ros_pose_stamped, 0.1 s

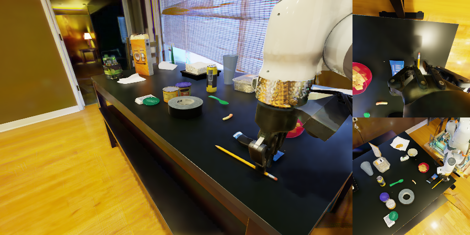R 295 165 28, 0 0 -100, 1 100 0, 27. Camera 170 513 330, 71 -53 -45, -62 -78 -7
pose: {position: {x: 0.2953, y: 0.1647, z: 0.0280}, orientation: {x: 0.003, y: 1.000, z: 0.001, w: 0.002}}
gripper: {position: 0.0265}

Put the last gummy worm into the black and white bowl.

pose: {position: {x: 0.3223, y: 0.1428, z: 0.0703}, orientation: {x: 0.076, y: 0.997, z: -0.001, w: -0.001}}
gripper: {position: 0.0262}
